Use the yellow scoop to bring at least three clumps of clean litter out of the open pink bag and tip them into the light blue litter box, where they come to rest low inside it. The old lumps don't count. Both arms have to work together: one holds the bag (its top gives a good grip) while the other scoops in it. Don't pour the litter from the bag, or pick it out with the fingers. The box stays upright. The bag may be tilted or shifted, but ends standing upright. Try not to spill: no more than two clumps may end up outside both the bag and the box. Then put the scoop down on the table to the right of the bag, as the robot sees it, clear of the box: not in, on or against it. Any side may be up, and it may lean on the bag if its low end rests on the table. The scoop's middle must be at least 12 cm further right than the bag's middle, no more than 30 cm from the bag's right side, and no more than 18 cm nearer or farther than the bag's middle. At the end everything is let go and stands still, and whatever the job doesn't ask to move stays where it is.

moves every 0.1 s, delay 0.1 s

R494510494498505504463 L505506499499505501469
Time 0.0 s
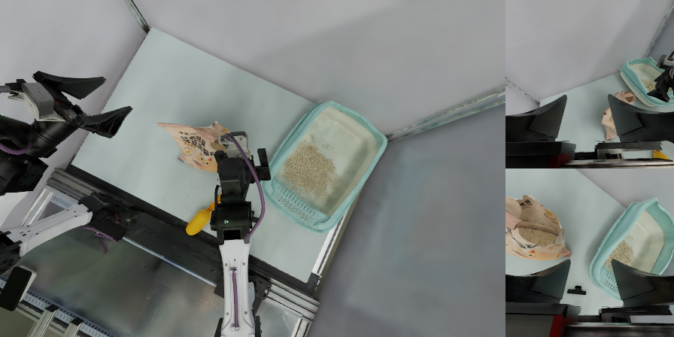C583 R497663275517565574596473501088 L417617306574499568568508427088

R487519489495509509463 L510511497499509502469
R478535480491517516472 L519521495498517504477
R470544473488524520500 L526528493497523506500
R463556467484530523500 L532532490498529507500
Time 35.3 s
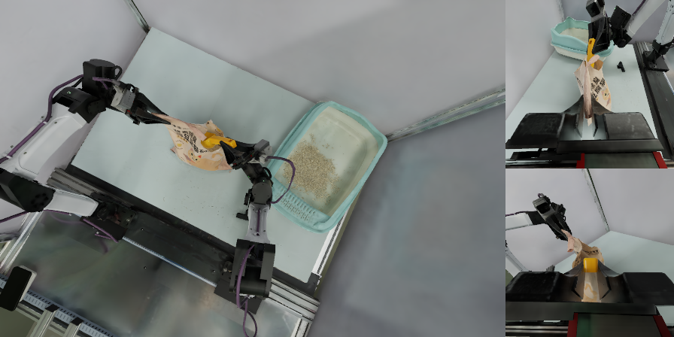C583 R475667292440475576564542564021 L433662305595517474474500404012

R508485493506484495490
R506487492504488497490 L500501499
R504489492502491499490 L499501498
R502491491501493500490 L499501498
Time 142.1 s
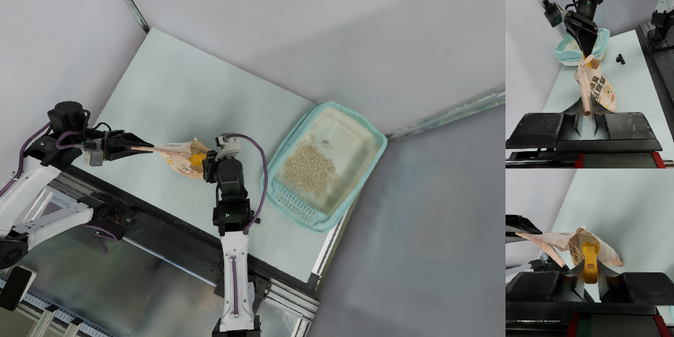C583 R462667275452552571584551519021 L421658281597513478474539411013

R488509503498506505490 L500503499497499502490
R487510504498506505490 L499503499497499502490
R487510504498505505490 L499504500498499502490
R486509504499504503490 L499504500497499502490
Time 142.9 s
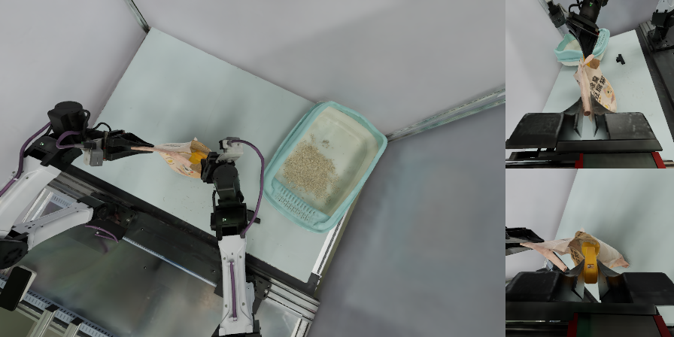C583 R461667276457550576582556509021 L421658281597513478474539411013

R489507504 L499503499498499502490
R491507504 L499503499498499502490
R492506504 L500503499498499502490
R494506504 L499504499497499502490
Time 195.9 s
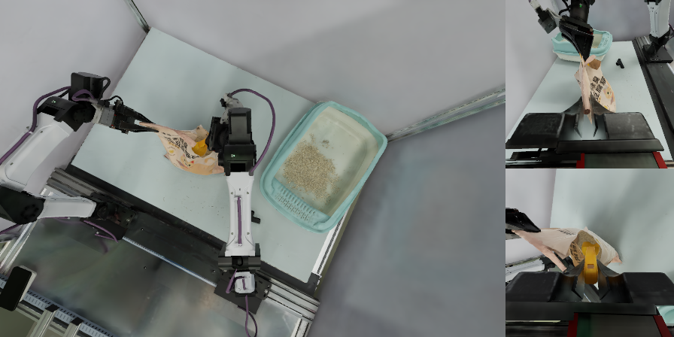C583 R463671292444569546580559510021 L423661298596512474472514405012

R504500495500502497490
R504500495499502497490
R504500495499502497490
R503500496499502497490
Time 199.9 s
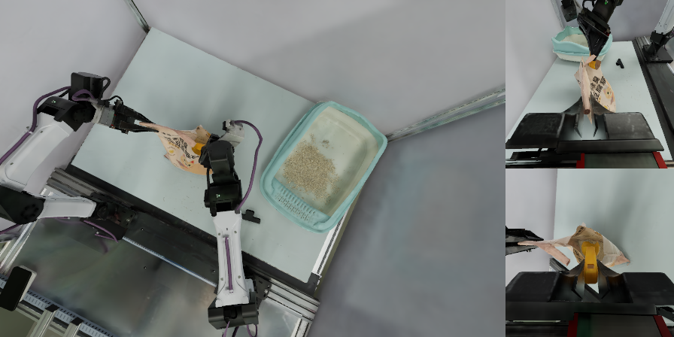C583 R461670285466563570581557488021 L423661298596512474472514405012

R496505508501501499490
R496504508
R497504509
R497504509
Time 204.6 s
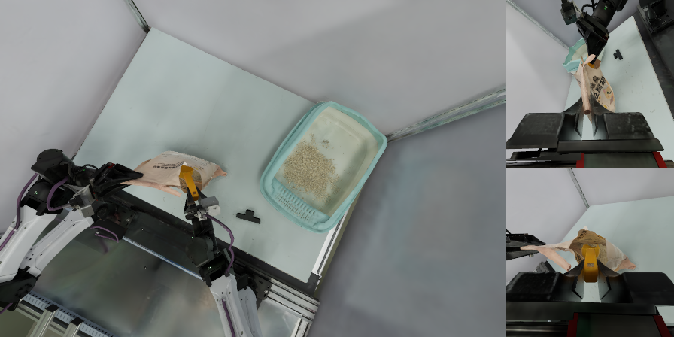C583 R450670253474510596588543520021 L413662258598509481480571432012

R503504498 L500507499
R503504498 L500507499
R503504498 L500507499
R503504498 L500507499
R502504498 L500507499
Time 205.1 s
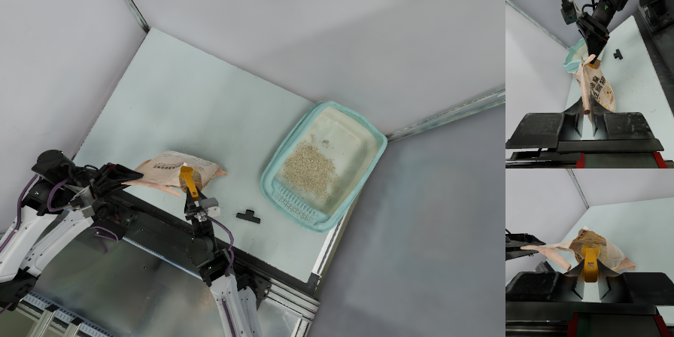C583 R450671253474510596588542520021 L413662258598509481480571432012

R502504498 L500507499
R502504499 L500507500
R502504499 L500507500
R501504499 L500506500
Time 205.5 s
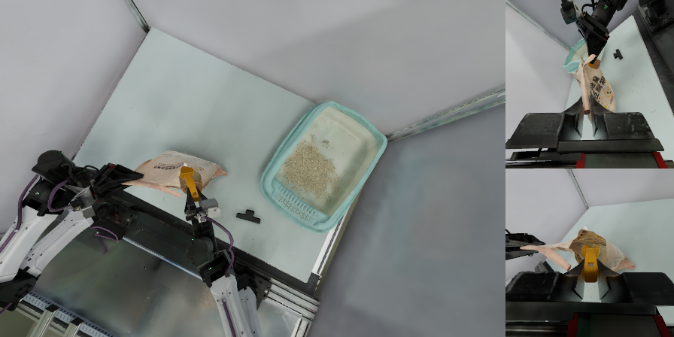C583 R450670253474510596589541520021 L413662258598509480480571433012

R500504499 L500506500
R500504499 L500506500
R500504500 L500506500
R500504500 L500506500
R500504500 L500506500
R500504500 L499506500
R500504500 L499506501
R500503500499499499490 L499506500
R502502501499498499490 L500506500
R504501502500496498490 L500506500
R506499502500495498490 L499506500
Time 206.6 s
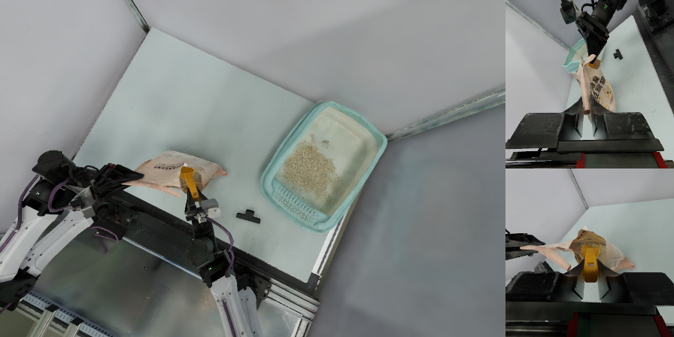C583 R450670253474510596589541520021 L413662258598509480480571433012

R507498501502493498490 L499506500
R508497500503493498490 L499506500
R509495498505493498490 L499506501
R509494496506493499490 L499506501
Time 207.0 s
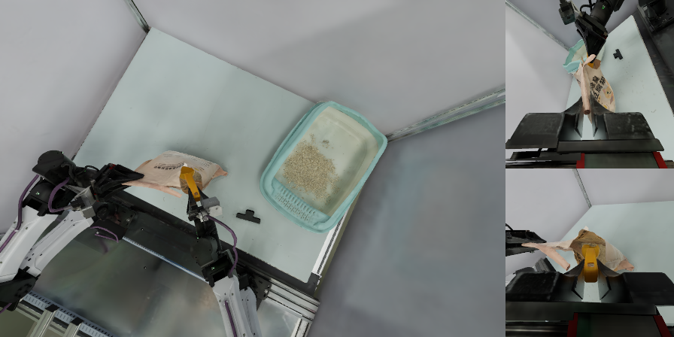C583 R451670252469509595588540525021 L413662258598509480480572433012

R508494496506493499490 L499506501
R507494496506494500490 L499506501
R505495498505495500490 L499506501
R503496499504497501490 L499506501
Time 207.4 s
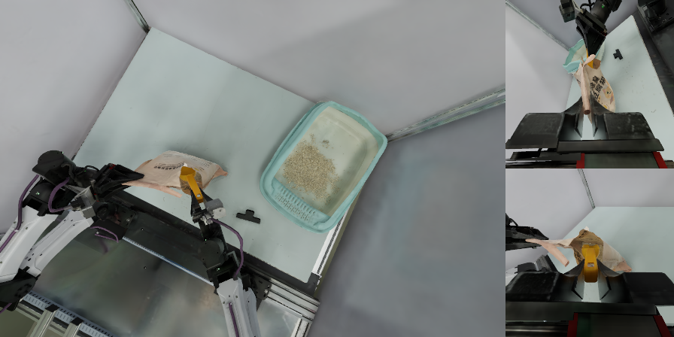C583 R453669251464506593587537531021 L413662258598509480480572433012

R502496500503498501490 L499506501
R502496501 L499506501
R502496501 L499506501
R502497501 L499506501
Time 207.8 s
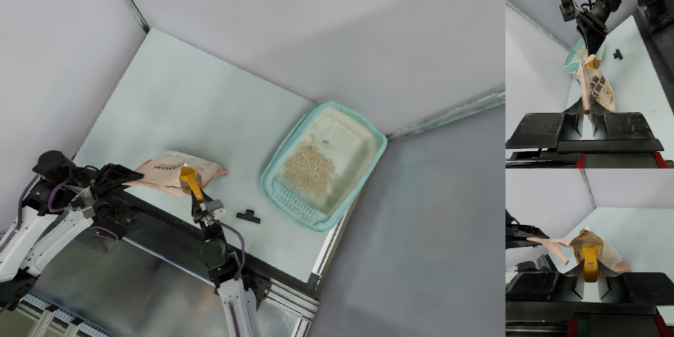C583 R453669251463505593587537533021 L413662258598509480480572433012

R502496501 L499506501
R502496501 L499506501
R502497501 L499506501
R501497501 L499506501
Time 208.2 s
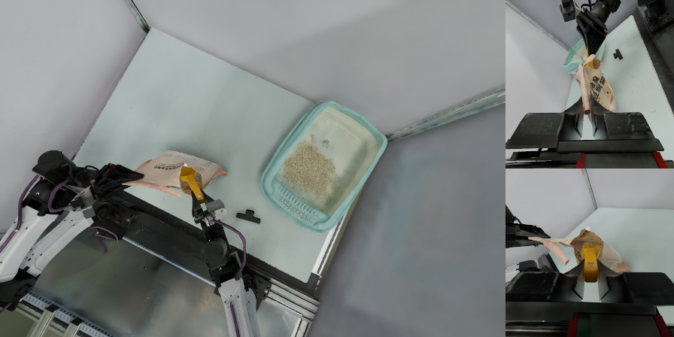C583 R454669251461504592586537535021 L413662258598509480480572433012

R501497501 L499506501
R501497501 L499506501
R501497501 L499506501
R501497501 L499506501
R501498501 L499506501
R500498501 L499506501
R500498501 L499506501
R500498501 L499506501
R500498501 L499506501
R500498501 L499506501
L499506501
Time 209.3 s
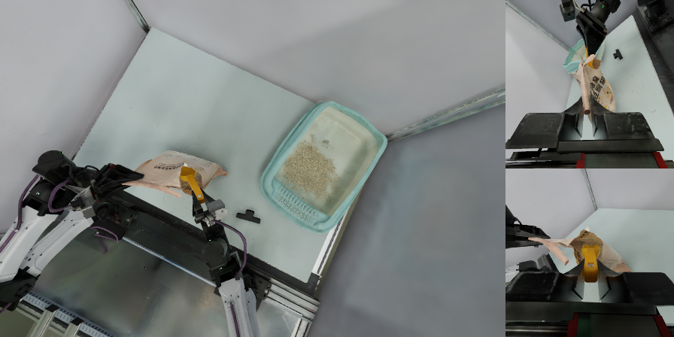C583 R454669251461504592586537535021 L413662258598509480480572433012

L499506501
L499506501
L499506501
L499506501
R500500499 L499506501
R500502499501500500490 L499506501
R500505499503500500490 L499506501
R500507498504500499490 L499506501
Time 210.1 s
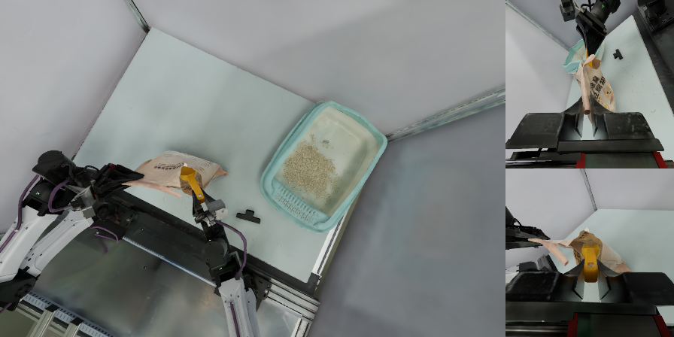C583 R454668251462503593586537534021 L413662258598509480480572433012

R500509498504500499490 L499506501
R500508498504500498490 L499506501
R500507498503500498490 L499506501
R500507498 L499506501
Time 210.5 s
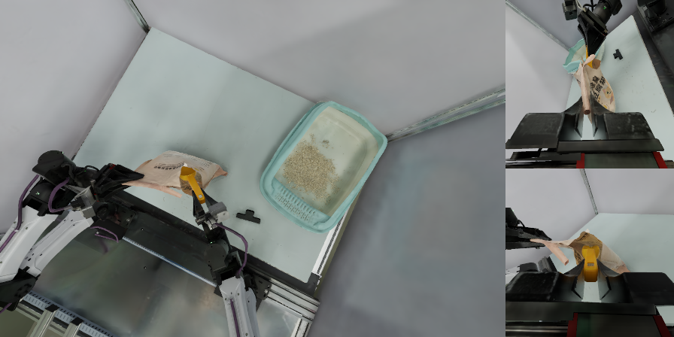C583 R454668251462498593586537536022 L413662258598509480480572433012

R500507498 L499506501
R500507499500500497490 L499506501
R500507499500500497490 L499506501
R500507499499500497490 L499506501
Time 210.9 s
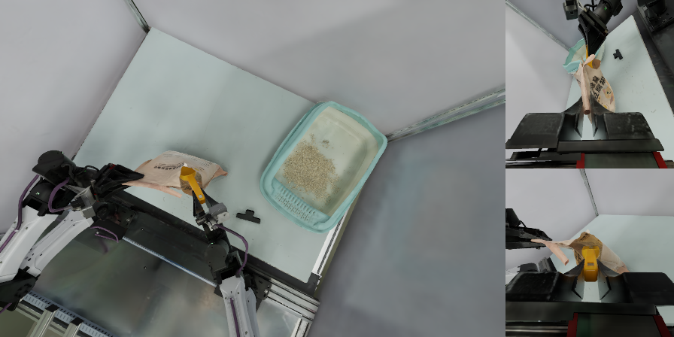C583 R455668251462496593586537536022 L413662258598509480480572433012

R500507499499500497490 L499506501
R500507499499500497490 L499506501
R500507499499500497490 L499506501
R500507499 L499506501
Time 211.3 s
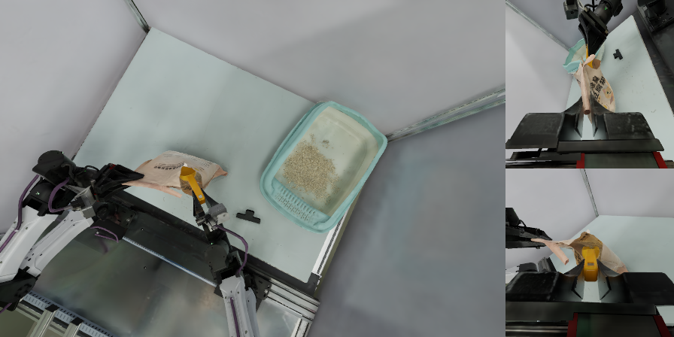C583 R454668251462495592586536537022 L413662258598509480480572433012

R500506499 L499506501
R500506499 L499506501
R501506500 L499506501
R501506500 L499506501
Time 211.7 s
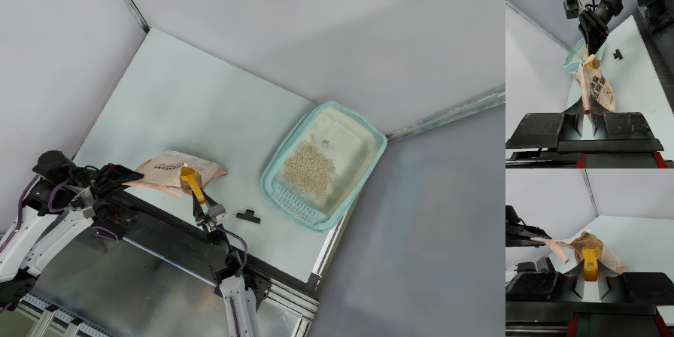C583 R454668251462495592586534537022 L413662258598509480480572433012

R501506500 L499506501
R501506500 L499506501
R501505500 L499506501
R501505500 L499506501
R500505500 L499506501
R500505500 L499506501
R501505500 L499506501
R501504500 L499506501
R500504500 L499506501
R500504500 L499506501
R501504500 L499506501
R501504500 L499506501
R500504500 L499506501
R500504500 L499506501
R500504500 L499506501
R500503500 L499506501
R500503500 L499506501
R501503500499499500490 L499505501
R502502500500498499490 L499505502
R503501499501496498490 L500505502498499502490
R505500499502494498490 L500504503497499502490
R506498499504492497490 L500504504497499502490
R507497498505492496490 L500503505496499502490
R508496500506491495490 L501502507496499502490
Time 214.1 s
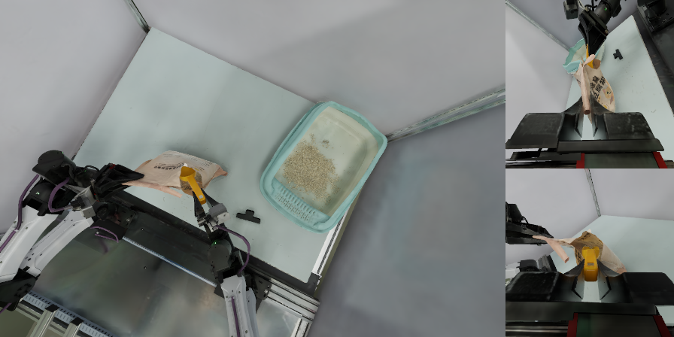C583 R455668250458494590585533542021 L413662258598509480480571433012

R508495501506490495490 L501501508495499502490
R510492506505488495490 L503499515492500503490
R512490510504486495490 L504496520489500503490
R512488516503484495490 L505494526487500504490
